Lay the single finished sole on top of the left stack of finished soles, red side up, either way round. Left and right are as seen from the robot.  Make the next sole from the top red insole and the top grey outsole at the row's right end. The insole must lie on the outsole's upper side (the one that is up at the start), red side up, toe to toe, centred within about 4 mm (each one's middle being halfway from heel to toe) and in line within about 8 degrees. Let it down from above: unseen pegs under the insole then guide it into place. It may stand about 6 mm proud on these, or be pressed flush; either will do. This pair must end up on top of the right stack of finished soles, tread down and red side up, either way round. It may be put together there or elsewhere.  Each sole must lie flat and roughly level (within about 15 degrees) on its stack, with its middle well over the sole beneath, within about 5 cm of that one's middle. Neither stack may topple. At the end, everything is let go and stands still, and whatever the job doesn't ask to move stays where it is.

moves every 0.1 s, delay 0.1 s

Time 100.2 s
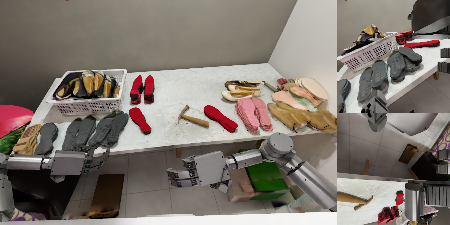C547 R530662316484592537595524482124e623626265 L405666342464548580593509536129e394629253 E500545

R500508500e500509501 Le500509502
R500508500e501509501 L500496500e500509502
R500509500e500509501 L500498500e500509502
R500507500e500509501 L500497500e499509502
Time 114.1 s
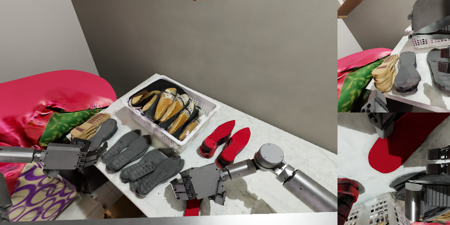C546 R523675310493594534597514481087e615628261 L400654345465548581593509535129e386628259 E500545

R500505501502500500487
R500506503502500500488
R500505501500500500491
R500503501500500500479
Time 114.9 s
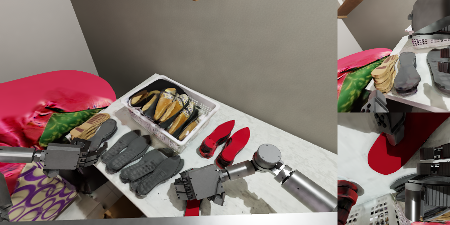C546 R523677311492593536597515482042e614628261 L399654345465548581593509535129e386628259 E500545

hold
hold
R500494500
R500488500
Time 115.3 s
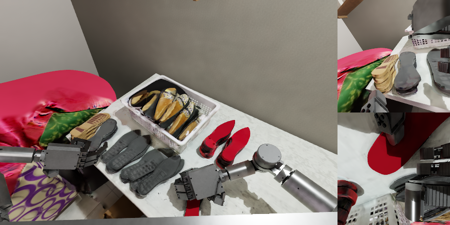C546 R523676311493593535597514482043e614628261 L400654345465548581593509535129e386628259 E500545

R500478503502500505500
R500470506503500509500
R500468509502500512500
R500467511503500514500
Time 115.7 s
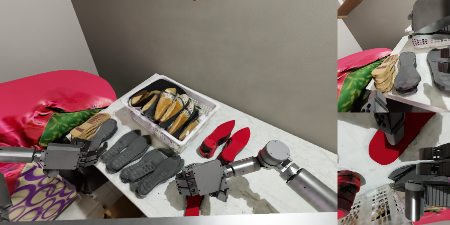C546 R523665313482591538595526482043e616627261 L400654345465548581593509535129e386628259 E500545

R499475508502500511500
R499484505501500508500
R500493503501500504500
R500498501
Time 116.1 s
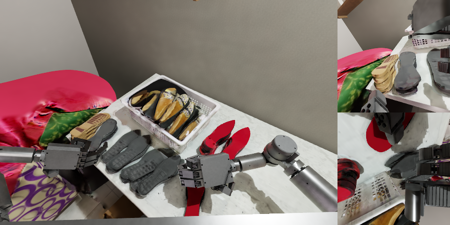C546 R524657316472587540591538483043e616627261 L400654345465548581593509535129e386628259 E500545

hold
hold
R500501495500501500507
R501503491499501499507
R501506481499502499520
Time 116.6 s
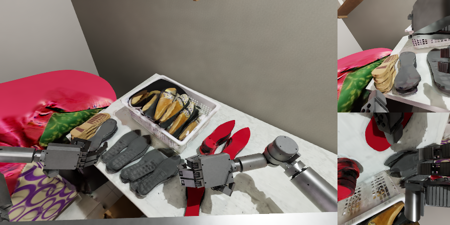C546 R524657314472587540591538482047e616628258 L400654345465548581593509535129e386628259 E500545

R502508475500503499518
R502510473499502499524
R502510472499502499518
R502507479500502499515
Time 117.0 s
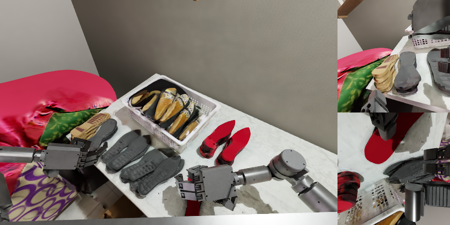C546 R525661303475588541591536479079e619630248 L400654345465548581593509535129e386628259 E500545

R501505486500502499508
R500502493
R500501498
hold
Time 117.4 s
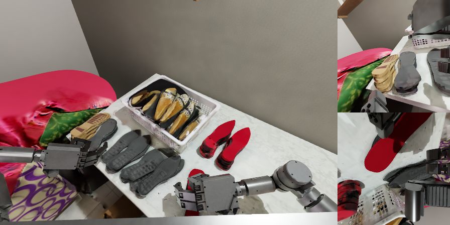C546 R525662299476588541591535477085e620630243 L400654345465548581593509535129e386628259 E500545

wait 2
R501505500499500498500
R501510500498499495500
R501519500497499490500
R501526501497499487500
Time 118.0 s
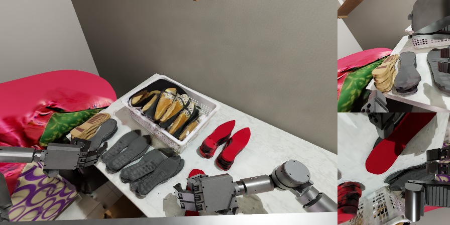C546 R525665299481590538593529477085e620630244 L400654345465548581593509535129e386628259 E500545

R500522501498499488500
R500517501498500490500
R500513501499500495500
R500510501
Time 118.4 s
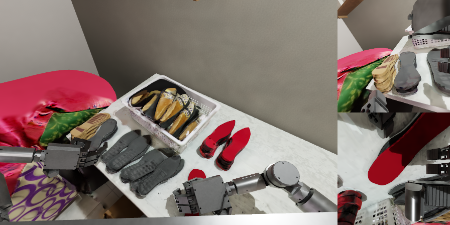C546 R526674299496594535596513477085e619630248 L400654345465548581593509535129e386628259 E500545

R500507500500500500488
R500504500500500500488
R500503500500500500482
R500504500500500500487
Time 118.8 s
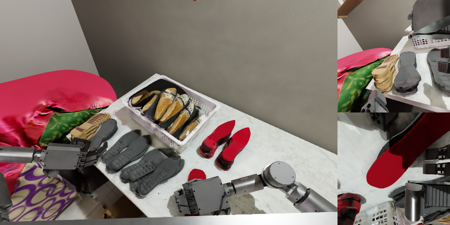C546 R525677299496594535597513477064e619630249 L400654345465548581593509535129e386628259 E500545

R500503500500500500484
R500501500500500500484
hold
hold
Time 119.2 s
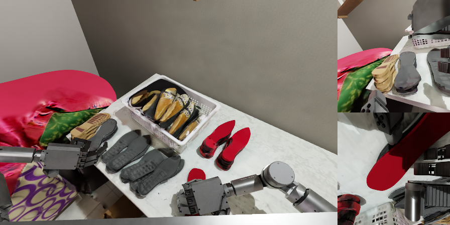C546 R525677299496594535596513477046e618630249 L400654345465548581593509535129e386628259 E500545

hold
R500494500
R500488500500500501500
R500478503502500505500
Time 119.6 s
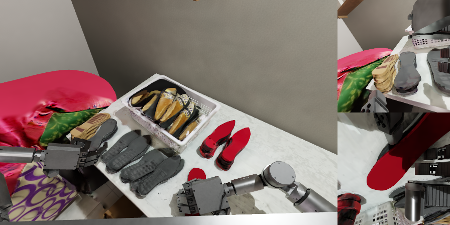C546 R525675300495594535596513477047e619630249 L400654345465548581593509535129e386628259 E500545

R500470506503500508500
R500468509503500512500
R500467512503500515500
R500476509502500511500
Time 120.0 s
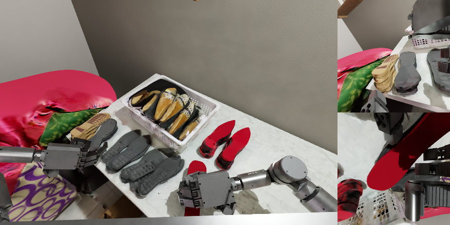C546 R526662303480590539593531478047e620629248 L400654345465548581593509535129e386628259 E500545

R500484505502500507500
R500492502501500504500
R500498501
hold
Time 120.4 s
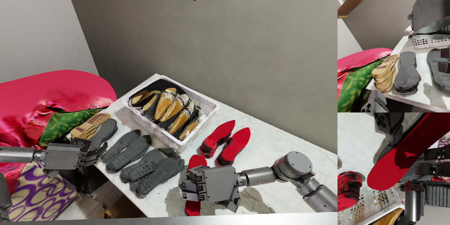C546 R526658305474588541590537478046e620629248 L400654345465548581593509535129e386628259 E500545

hold
hold
R503497505499503500500
R506494510499507500500
R513489520499513500500
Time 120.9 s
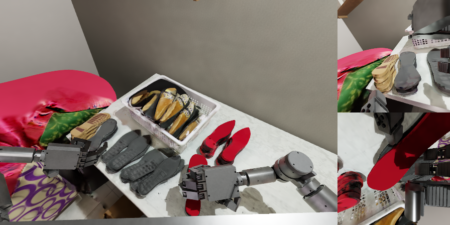C546 R526657306475588541590537475046e620629247 L400654345465548581593509535129e386628259 E500545

R518486527498518500500
R524486537499519500500
R528487543499519500500
R531491549499516500500
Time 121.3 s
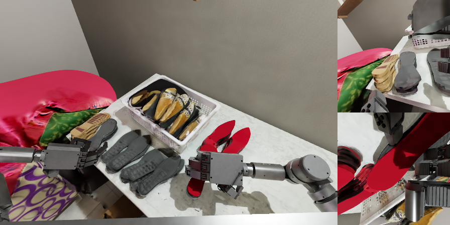C546 R536651322488589543579535449046e622629245 L400654345465548581593509535129e386628259 E500545

R533495552499512500500
R534497553499511500500
R534497553499510500500
R533497552499510501500
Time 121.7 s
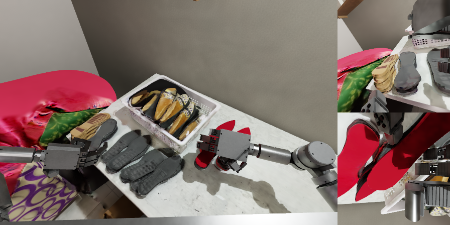C546 R550649345495590543569534436046e622627253 L400654345465548581593509535129e386628259 E500545

R532496552500510501500
R527497543500508500500
R522497536499507500500
R516499525499505500500
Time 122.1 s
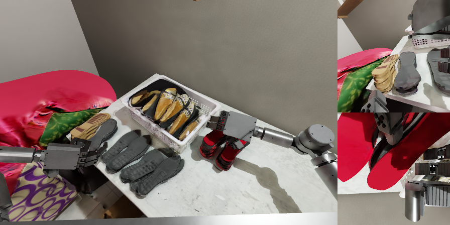C546 R560649362500590543561534428046e622624262 L400654345465548581593509535129e386628259 E500545

R510501514
R504500507
hold
hold
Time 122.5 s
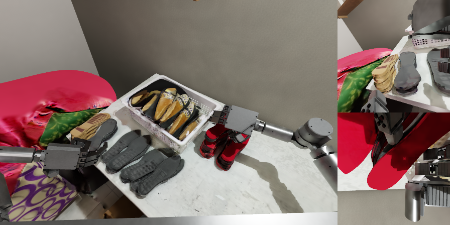C546 R564649368502591542558533426046e622622266 L400654345465548581593509535129e386628259 E500545

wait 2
R500505499501502500500
R499509498501503500500
R498513497500503500500
R498514498501503500500
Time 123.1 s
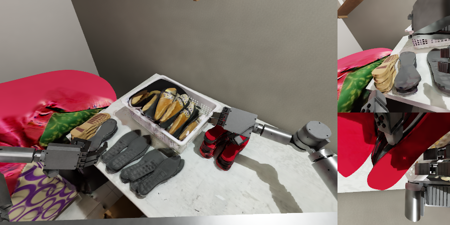C546 R563651367503590543557534425046e620623265 L400654345465548581593509535129e386628259 E500545

R499512498
R500509499
R500505500500500500523
R500501500500500500523
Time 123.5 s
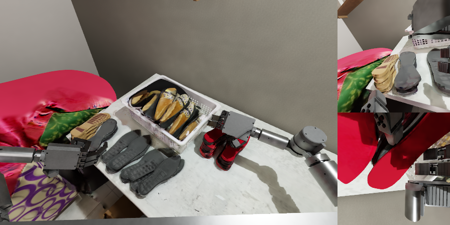C546 R563655367503590544555535424055e618625263 L400654345465548581593509535129e386628259 E500545

R501498499500500500520
R501497499500500500513
R500499500500500500506
hold
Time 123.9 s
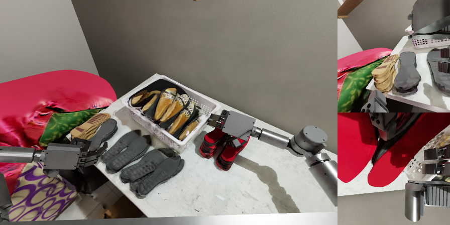C546 R563654367503590544555535424072e619625263 L400654345465548581593509535129e386628259 E500545

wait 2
R501494498500500500508
R502488497500500500509
R503479492500500500505
R502471487
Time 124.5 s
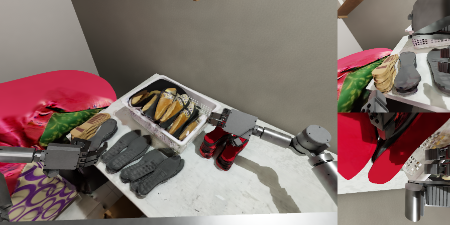C546 R564650366503590544555535424079e620625261 L400654345465548581593509535129e386628259 E500545

R485479475499498498500
R469491464498497497500
R461499458499497497500
R459502459499498497500
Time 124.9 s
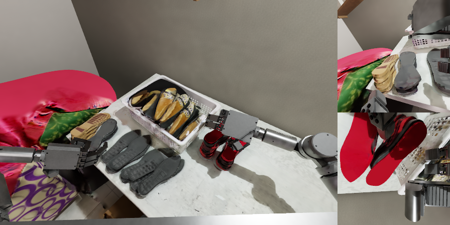C546 R555643353504591541558532425080e623627254 L400654345465548581593509535129e386628259 E500545

R457502458498498498500
R458502459499498498500
R457502459499497497500
R457502459498497497500
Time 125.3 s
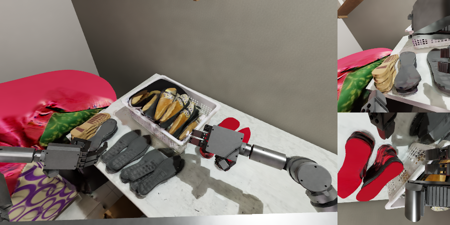C546 R535644332506592539562527427080e611632240 L400654345465548581593509535129e386628259 E500545

R455504462498498498500
R454506466498498498500
R448511477
R444516488499499499500
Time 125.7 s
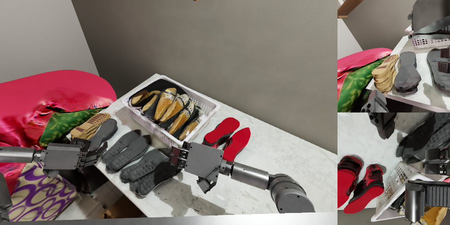C546 R515647318507593537566523428080e592633230 L400654345465548581593509535129e386628259 E500545

R446520499
R447520506
R456517507
R464514506
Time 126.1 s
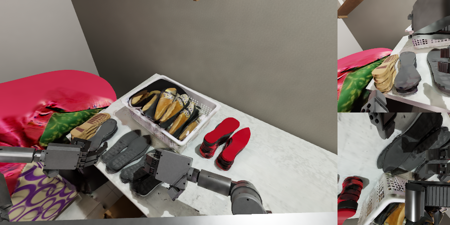C546 R493655318508593536567522429080e578631230 L400654345465548581593509535129e386628259 E500545

R476509505
R485506503
R492503502
R498501501
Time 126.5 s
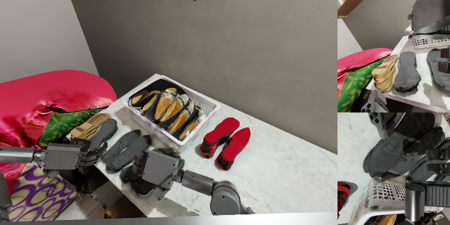C546 R485658319508593536567522429080e573630232 L400654345465548581593509535129e386628259 E500545

hold
hold
hold
R500505500
R501510499
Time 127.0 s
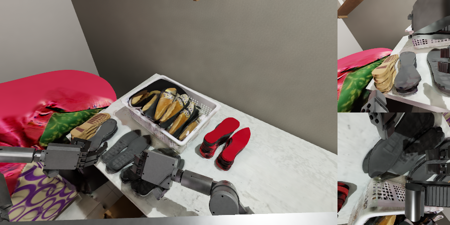C546 R485658320507593537566523429080e574630233 L400654345465548581593509535129e386628259 E500545

R502520499
R502526500499499499500
R502524500
R501520500
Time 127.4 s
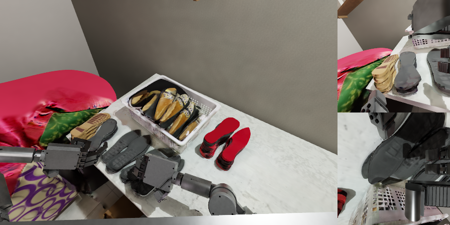C546 R486666319508593536567522429080e577631235 L400654345465548581593509535129e386628259 E500545

R501516500
R501511501
R500506501500500500487
R500504500500500500487
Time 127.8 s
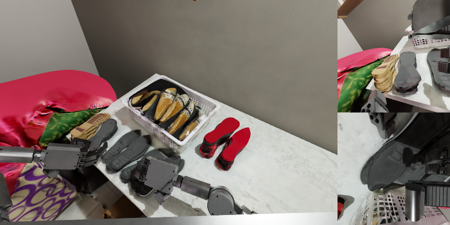C546 R486672319508593536567521429077e580632238 L400654345465548581593509535129e386628259 E500545

R500503500500500500485
R500503500500500500489
R500502500500500500481
R500501500500500500486
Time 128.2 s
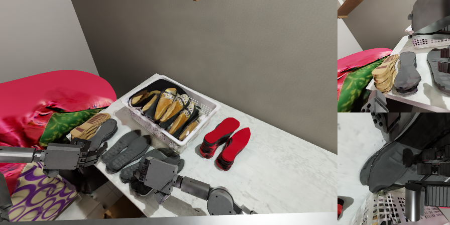C546 R486672320508593536567522429053e581632239 L400654345465548581593509535129e386628259 E500545

R500501500
hold
hold
hold
